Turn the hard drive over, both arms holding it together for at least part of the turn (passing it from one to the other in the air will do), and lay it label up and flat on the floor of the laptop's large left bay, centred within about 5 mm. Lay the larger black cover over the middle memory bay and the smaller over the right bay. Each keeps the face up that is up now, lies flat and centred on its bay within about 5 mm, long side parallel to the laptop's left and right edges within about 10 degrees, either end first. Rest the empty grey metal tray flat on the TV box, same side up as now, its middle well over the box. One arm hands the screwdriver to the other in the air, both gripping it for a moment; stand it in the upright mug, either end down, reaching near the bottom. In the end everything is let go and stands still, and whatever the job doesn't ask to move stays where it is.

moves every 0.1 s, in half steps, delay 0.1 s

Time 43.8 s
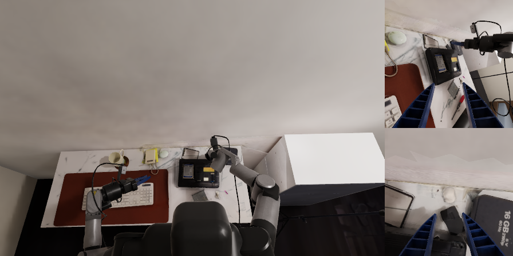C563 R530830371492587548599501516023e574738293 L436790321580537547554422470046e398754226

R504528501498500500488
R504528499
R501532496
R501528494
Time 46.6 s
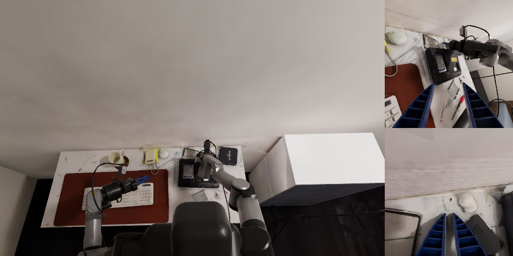C563 R520842376504580559600501492011e550746291 L436790321580537547554422470046e398754226

hold
R500494502
R500488502
R502480500500500500540
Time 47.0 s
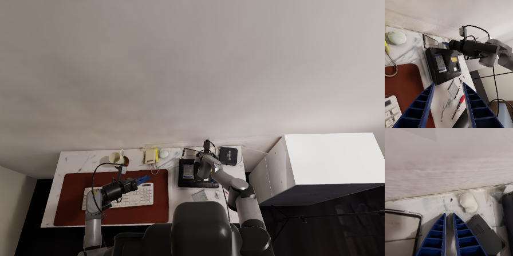C563 R519841376504580559600501492011e550746291 L436790321580537547554422470046e398754226

R502476500500500500540
R500486500500500500529
R500496500500500500510
hold
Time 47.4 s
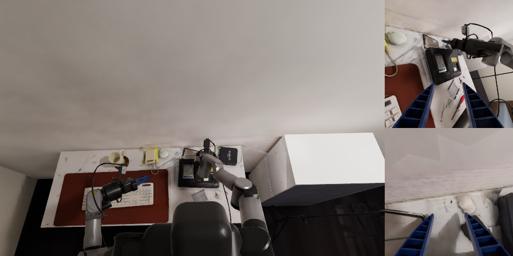C563 R519838376504580560600501493054e553745292 L436790321580537547554422470046e398754226

hold
hold
R505500497500500500460
R507500497498498500460
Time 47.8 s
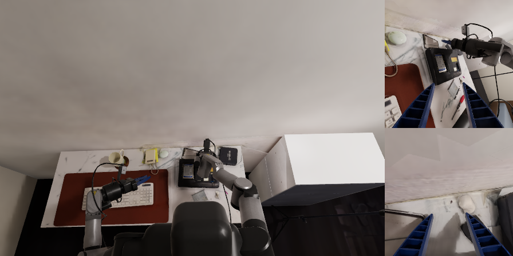C563 R519837376504580560600501493041e553745292 L436790321580537547554422470046e398754226

R509504495496498499471
R509502495498498500491
R507500497498496500500
R509502493
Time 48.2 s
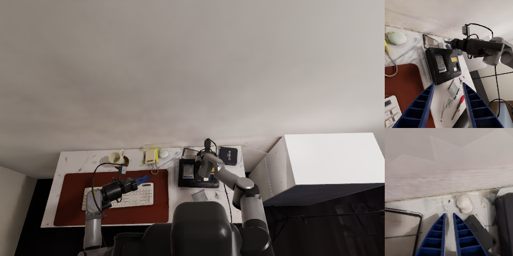C563 R521838376503581558600500495012e555745292 L436790321580537547554422470046e398754226

R509502495498496500500
R509504493496496501500
R509504495
R509502495498498500500
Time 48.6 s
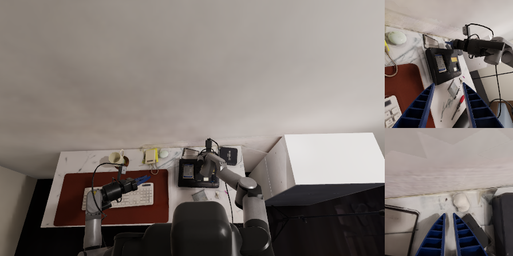C563 R523838375502582557600500497012e558744292 L436790321580537547554422470046e398754226

R507502495498496500500
R509504495496496499500
R509504493
R507502497498498500500
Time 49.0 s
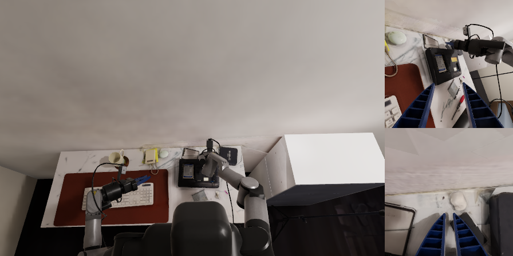C563 R524838374500583555600500499012e560744292 L436790321580537547554422470046e398754226

R507502495498496500500
R507502495
R509504495498496500500
R507504493496496499500
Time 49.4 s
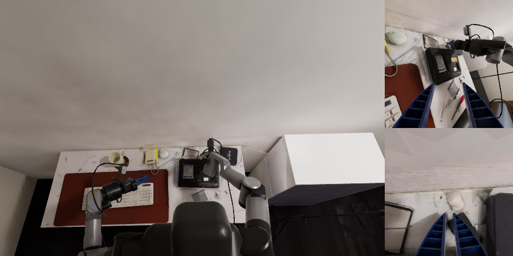C563 R525838374499584554600500501012e562743292 L436790321580537547554422470046e398754226

R509504493496496499500
R507502495
R509502495498496500500
R507504493496496501500
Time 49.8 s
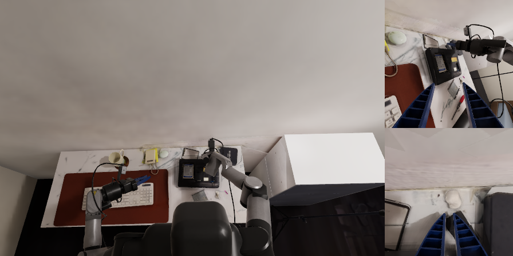C563 R526838373498585553600500504012e564743292 L436790321580537547554422470046e398754226

R509504495
R509502497498496500500
R507502495
R509502495498496500500
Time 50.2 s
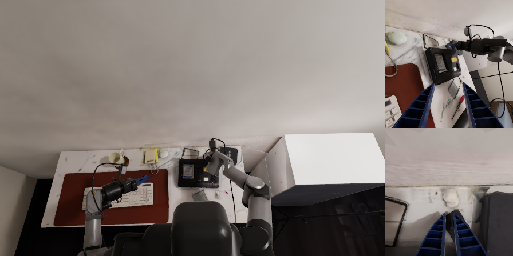C563 R528838373497586551600500506012e566742292 L436790321580537547554422470046e398754226

R507504493496496499500
R507502495
R502504498
R502508498
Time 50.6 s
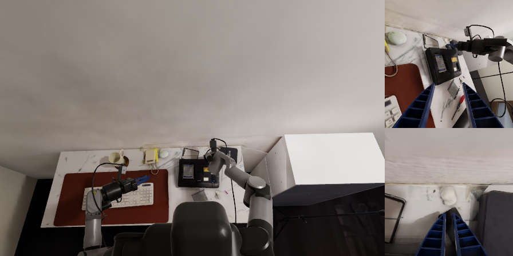C563 R529838372496587550600500507012e566742292 L436790321580537547554422470046e398754226

R500510498
R500512498
R501510496
R501510496
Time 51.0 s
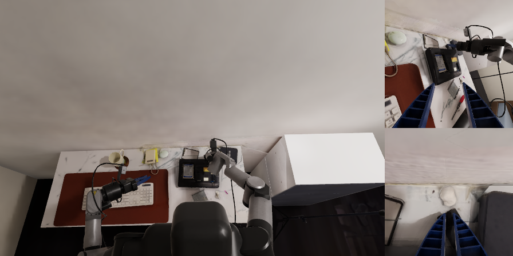C563 R529840372496587550600500507012e566742292 L436790321580537547554422470046e398754226

R499510496
R499510496
R500510498
R500508498
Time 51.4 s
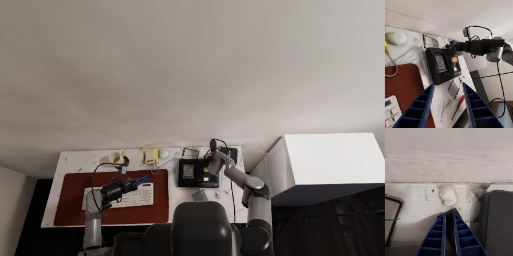C563 R529841372496587550600500507012e565743292 L436790321580537547554422470046e398754226

R501508496
R499508496
R501510496
R500500500
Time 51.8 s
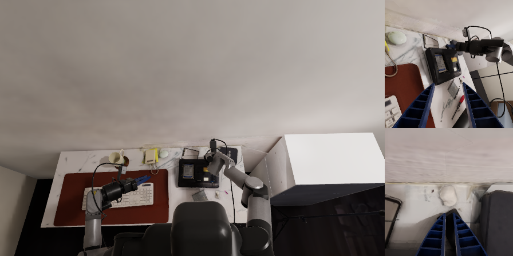C563 R529841372496586550600501507012e564743292 L436790321580537547554422470046e398754226

R500500500
hold
hold
hold
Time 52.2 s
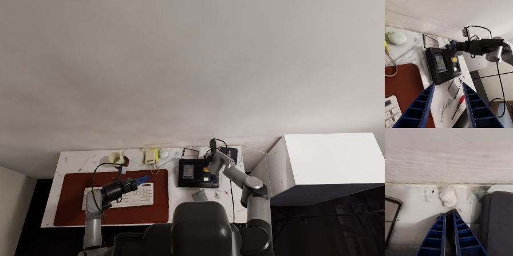C563 R529841372496587550600500507012e564743292 L436790321580537547554422470046e398754226

hold
R500504498
R501506496
R499504496
R495504495
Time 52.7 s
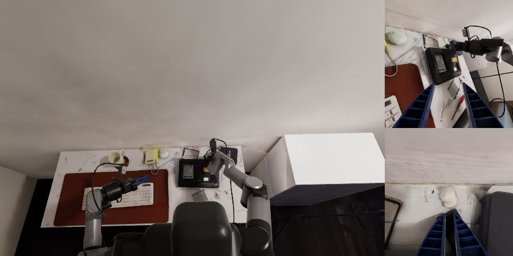C563 R529841373496586550600500507012e564743292 L436790321580537547554422470046e398754226

R493504495
R489504494
R489504494
R489504494
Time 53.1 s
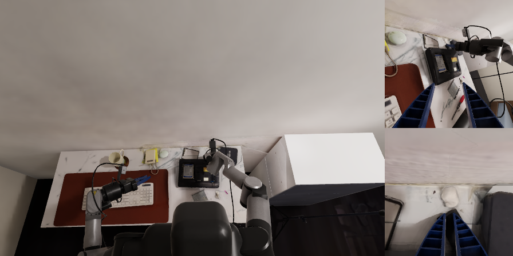C563 R528841373496586550600500507012e563743292 L436790321580537547554422470046e398754226

R491504494500502502500
R489504494500504502500
R489506492500504500500
R491506492
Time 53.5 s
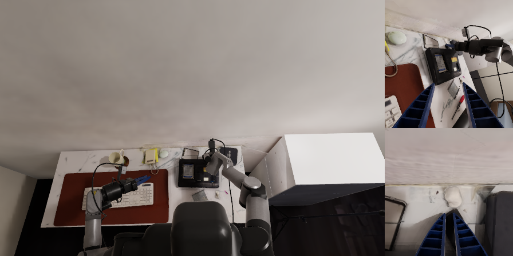C563 R527841373497586551600500505012e562743292 L436790321580537547554422470046e398754226

R493504493
R497504493
R497504493
R497504493
R497504493
R499504496
R499504496
R499504496
R495504495498502500500
R492504497
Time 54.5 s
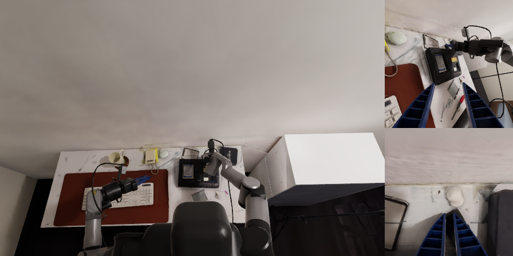C563 R526841372498586551600500504012e561744292 L436790321580537547554422470046e398754226

R489504496500502502500
R489504496500502502500
R487504496500502502500
R487504496
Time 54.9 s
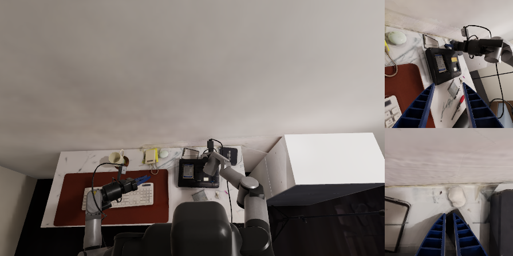C563 R524841373498586551600501503012e559744292 L436790321580537547554422470046e398754226

R487504496500502500500
R487504496
R487504494500502500500
R489504494
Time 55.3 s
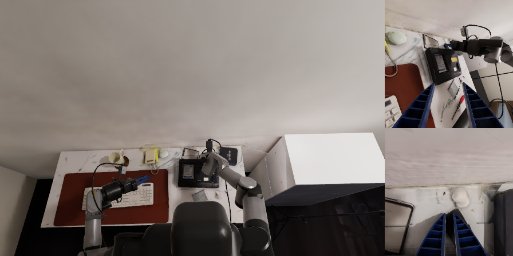C563 R523841373499586552600500501012e557744292 L436790321580537547554422470046e398754226

R489504496500502502500
R489504496
R489504496500502500500
R488504498500502500500
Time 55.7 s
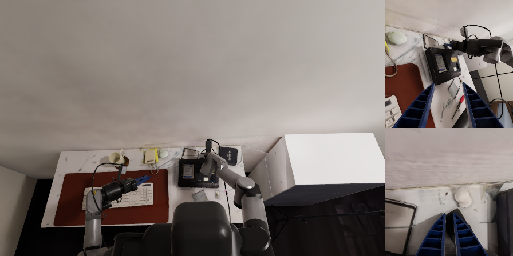C563 R522841373500585552600500499012e555744292 L436790321580537547554422470046e398754226

R488504498502502500500
R490504500504504501500
R490504500
R492504501504502501500
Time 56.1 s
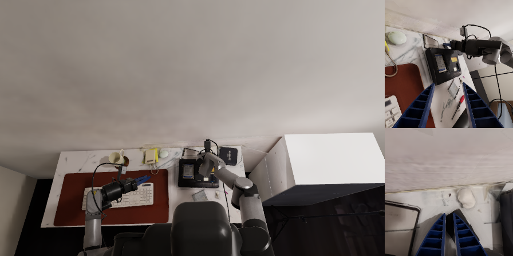C563 R520841374502584554600500497012e553744292 L436790321580537547554422470046e398754226

R491504503
R492506501502502500500
R493504503504504501500
R495504503
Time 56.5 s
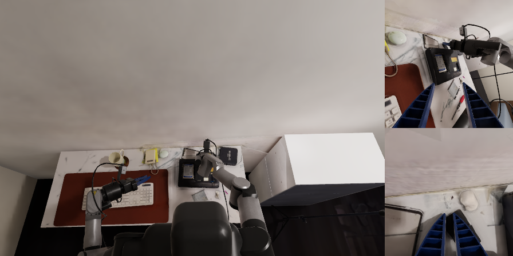C563 R519841375503582557600501495012e550745292 L436790321580537547554422470046e398754226

R496504501504502501500
R497504504
R497504504504502499500
R497504504504504499500
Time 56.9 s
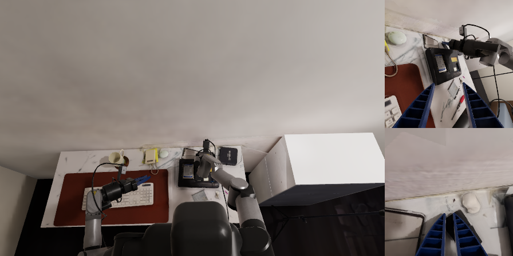C563 R518841377503580559600501493012e548745291 L436790321580537547554422470046e398754226

R498504502
R500504500
R500504498
R501504496
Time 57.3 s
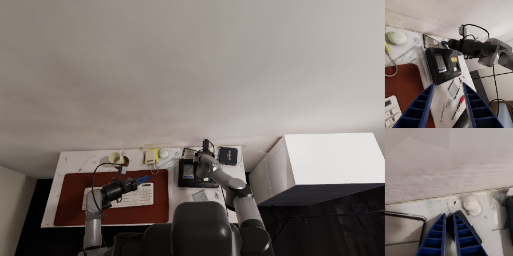C563 R518841377504580560600500492012e546745291 L436790321580537547554422470046e398754226

R501504496
R501504496
R501504496
R501504496
R501504496
R501498496
R501490496
R505490495498496500540
R507494495496494501540
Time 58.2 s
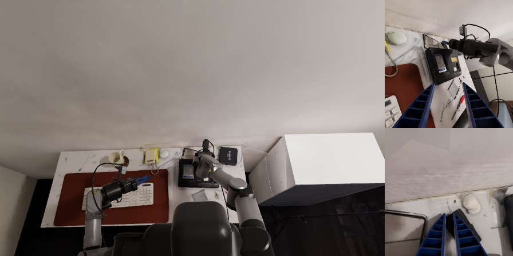C563 R517840376504580560600501493026e549745291 L436790321580537547554422470046e398754226

R509498493496494501531
R509496495496494499511
R507496493496494499500
R507496495498494500500
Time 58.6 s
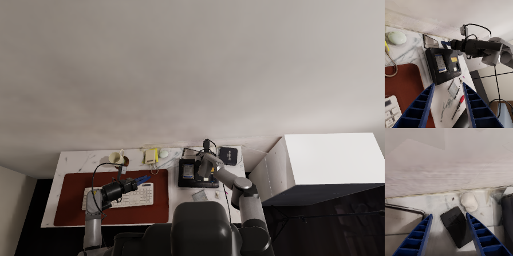C563 R519839375501582557600501498056e554744292 L436790321580537547554422470046e398754226

R507498497
R507498497496496499500
R505498495496494499500
R508494499498494500500
